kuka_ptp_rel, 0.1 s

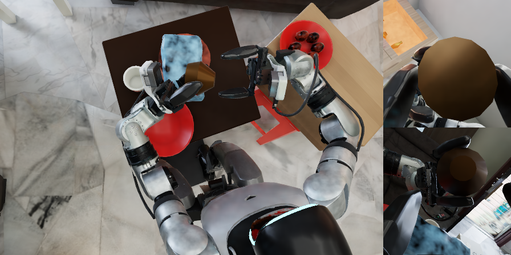R joints -41 -52 34 13 49 -38 56, 301 -48 1026, 14 98 12, 74 -18 65, 78. L joints -42 9 14 24 -73 71 -52, 313 4 1038, 13 -77 62, -50 49 71, 65. Camera 206 142 1615, 3 -15 -99, -34 -93 13

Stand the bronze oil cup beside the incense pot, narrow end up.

R: PTP_REL {A1 -1.11, A2 0.68, A3 -0.05, A4 1.19, A5 -1.16, A6 -0.89, A7 0.70}
R: GRIP(78.0)
L: GRIP(23.7)
